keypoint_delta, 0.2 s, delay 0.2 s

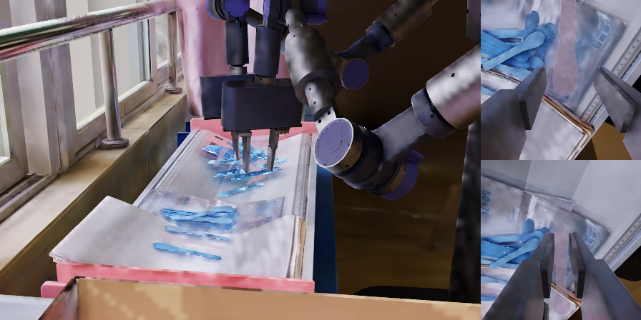R 3 379 1212, 4 99 -10, 96 -1 30, 13. L 36 373 1121, -6 99 12, 95 2 32, 43. Camera 471, 0 31 95, 100 0 0

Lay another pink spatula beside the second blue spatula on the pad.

R498501505504500502495500499 L500503500496500498504499501
